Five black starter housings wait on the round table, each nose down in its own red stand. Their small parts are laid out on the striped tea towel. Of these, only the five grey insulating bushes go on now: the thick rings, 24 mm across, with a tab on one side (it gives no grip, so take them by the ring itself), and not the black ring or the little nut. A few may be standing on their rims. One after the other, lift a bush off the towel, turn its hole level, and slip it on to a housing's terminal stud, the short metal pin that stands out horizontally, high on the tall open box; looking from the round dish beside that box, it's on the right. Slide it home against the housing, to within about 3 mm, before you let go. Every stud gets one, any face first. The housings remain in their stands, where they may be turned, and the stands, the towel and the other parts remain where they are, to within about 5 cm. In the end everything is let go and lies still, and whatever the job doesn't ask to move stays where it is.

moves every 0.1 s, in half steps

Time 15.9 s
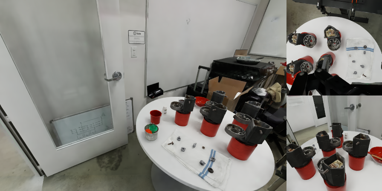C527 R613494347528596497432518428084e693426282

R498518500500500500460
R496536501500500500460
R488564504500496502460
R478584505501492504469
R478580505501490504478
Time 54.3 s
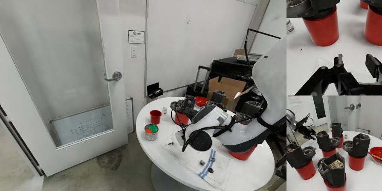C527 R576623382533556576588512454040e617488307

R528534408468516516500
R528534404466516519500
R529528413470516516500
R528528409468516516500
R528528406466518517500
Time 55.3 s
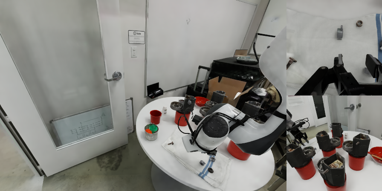C527 R576634355524586544579509440040e622479315

R527518444473516512500
R525518446473514510500
R526514456479510507500
R525512460479510507500
R526512464479510507500
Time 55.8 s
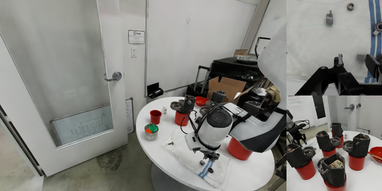C527 R576637349518593530575507434040e625478321

R524512465479510507500
R526514466478510505500
R524512471482508502500
R525514473480508505500
R523518473477508507500
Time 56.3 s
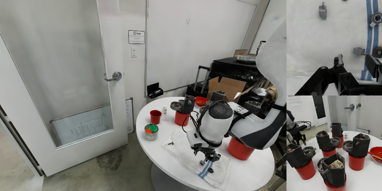C527 R576638346513597519572504431040e628478327

R523518475480508505500
R523516479486506500500
R521516479492504497500
R519516475494502497500
R519516475496502497500
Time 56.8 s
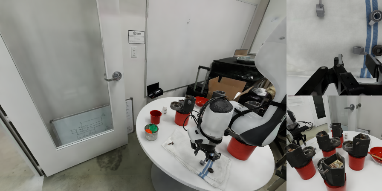C527 R577638346510599513571502429040e630478331

R521516477495502495500
R518514482
R511512489
R506506497
hold
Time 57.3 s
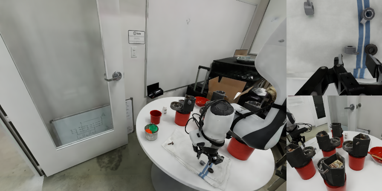C527 R579640343512599511570499429040e630479331

hold
R499498504
R499498504
R499498504
R499498504
R499498504
R499498504
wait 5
R504512503
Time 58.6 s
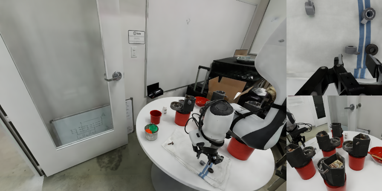C527 R579640343513599511570499429040e630479330

R504524503
R502526502
R500532500
R498534498
R496534499
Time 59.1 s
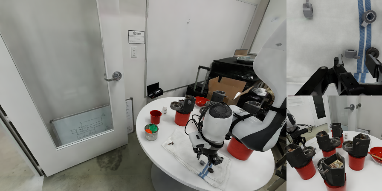C527 R580643344514598512571499429040e629481330

R496534499
R494528499
R494526499
R492526497
R492524497
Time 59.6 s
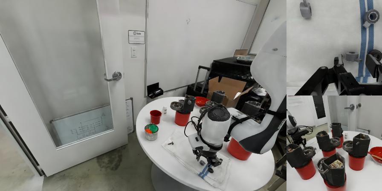C527 R581646344515598512571498429040e628484330

R492520497
R494518497
R494514497
R494512497
R494512497
R494512497
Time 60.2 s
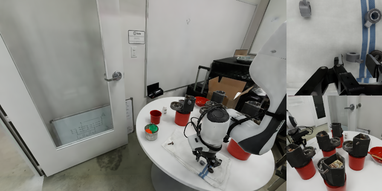C527 R580647344515598512571498429040e627485330

R494510497
R496508497
R496504499
hold
hold
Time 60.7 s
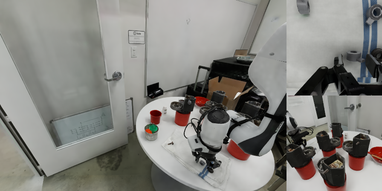C527 R580649343513599511570499429040e627486331

hold
hold
hold
hold
R502498500500500500460
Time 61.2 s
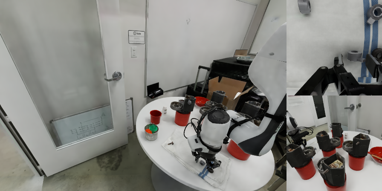C527 R579649344513599512570499429039e627486331

R502498500500500500460
R502498500500500500463
R502498500500500500472
R502498500500500500478
R502498500500500500478
R502498500500500500478
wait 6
R504480503
R507462507
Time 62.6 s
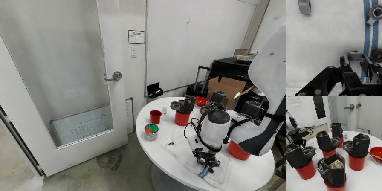C527 R579648344513599512570500429022e628485331

R517432520498494498490
R527408533496486497490
R543386547489470491490
R555372553484458488490
R573364561482452484490
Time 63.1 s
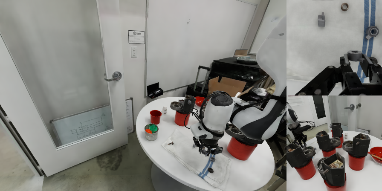C527 R583634352512599511579497439022e636474335

R583360562482450482490
R594364558482450482490
R600368553480452483490
R607374548482454482490
R613380548482454482490
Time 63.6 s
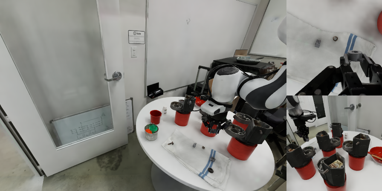C527 R598612367517598507593486466022e656457341

R621388546482454484490
R625394544482456484490
R618412535484462486490
R608426526484466488490
R597438517485470490490
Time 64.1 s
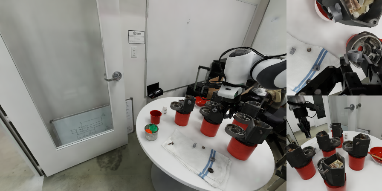C527 R618597378523597506597478490022e671445337

R571454505487478492490
R571460505489480491490
R575462506489478491490
R584462511487476492490
R570466509489482493490
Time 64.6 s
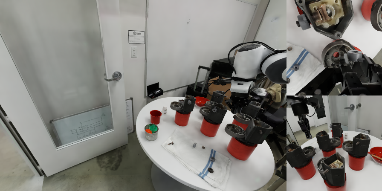C527 R632591383525597506597474503022e677440333

R576470508489482493490
R580472508489480491490
R588474510487476492490
R574478508489482493490
R578482510491482493490
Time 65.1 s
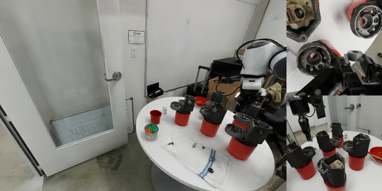C527 R646589386528596505595472514022e682437330

R584488509491480493490
R594492512491476493490
R576492512493480495490
R578498512494478497490
R578502512494478497490
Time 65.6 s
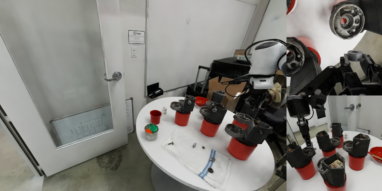C527 R661588388532595505591468525022e686436329

R588508512494476497490
R572506511496480499490
R574510510496478499490
R576514510496476497490
R580518510494476497490
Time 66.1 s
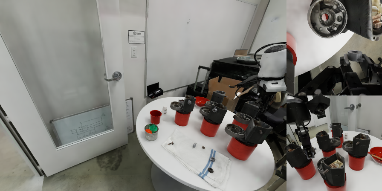C527 R676591390534594507587466536022e689436329

R568516509494480499490
R560520508494482499490
R550522510494482499490
R541524509494482499490
R536526509494484499490
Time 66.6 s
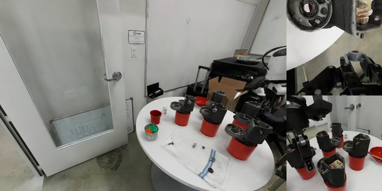C527 R687593391536593510582464544022e692436330

R529524508494486499490
R523520509494488501490
R520518512496488501490
R516514512496490501490
R514514516496488499490
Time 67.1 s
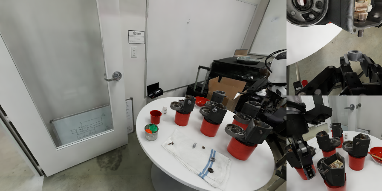C527 R691595391537592511579463549022e693437332

R515514520496486499490
R513516522496484499490
R511514521496488499490
R507514519496492501490
R504512518496494501490
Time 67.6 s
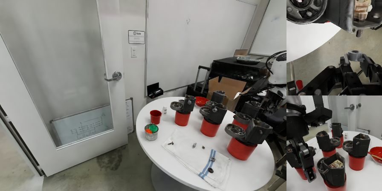C527 R692596392538592512576462553022e694438333

R502510518496494501490
R504508516496494501490
R504508516496494501490
R504508514
R503508510
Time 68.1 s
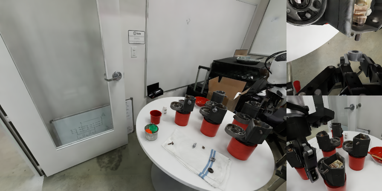C527 R693596394538592512575462555022e694439334

R501506504
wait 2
R496496499
R496496499
R496496499
R498496498
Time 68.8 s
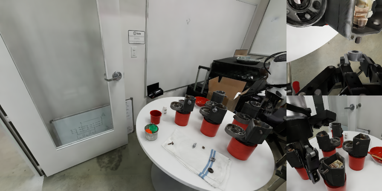C527 R693598394537592512574463556022e695440336

R498496498
R500496498
R500496498
R502496498
R502496498
R502496498
R502496498
R500496498
R499498496
R499498496
R501500496
R501500496
R501500496
